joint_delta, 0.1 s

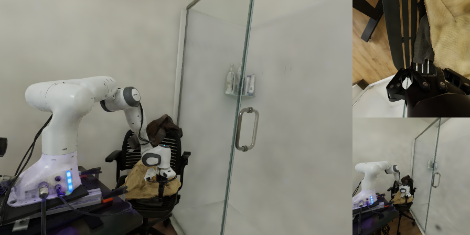R joints 26 77 -18 -93 57 159 12, 562 27 -142, 0 0 -100, 73 68 0, 58. Camera -196 -744 518, 73 67 -12, 68 -73 7

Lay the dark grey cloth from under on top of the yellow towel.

R495508506506500505494501
